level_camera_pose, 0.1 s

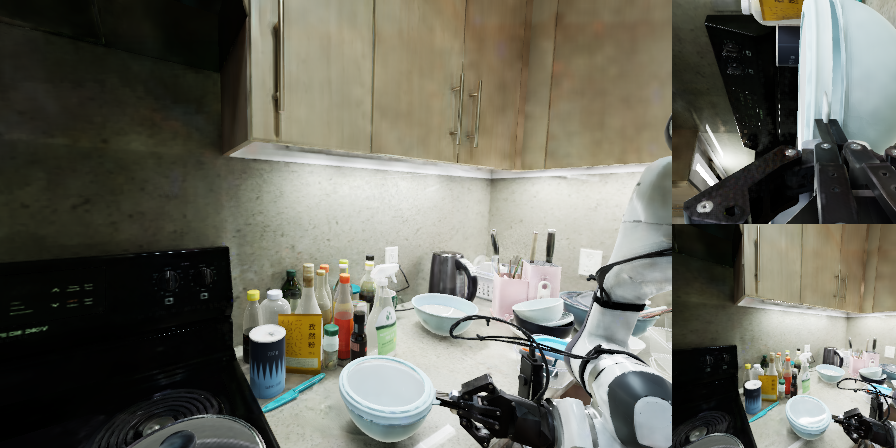R 208 377 498, -94 -2 35, -2 100 1, 3. Camera 469, 0 9 100, 100 -2 0
R552594374406498535498600501003

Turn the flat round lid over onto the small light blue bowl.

R552594375406498535498600501043
